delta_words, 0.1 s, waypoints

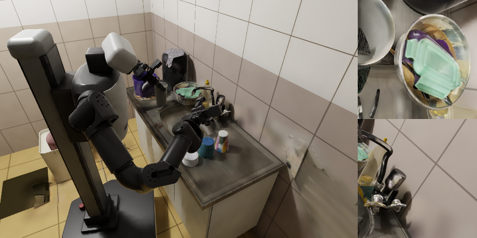R 168 670 981, 46 31 83, 38 78 -50, 92. L -102 781 1385, 56 74 36, 48 6 -88, 12. Camera 936, 0 60 80, 100 0 0

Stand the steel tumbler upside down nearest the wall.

R right 0 tipaway 0 open 1 L right 3 up 58 away 6 tipaway 1 close 12
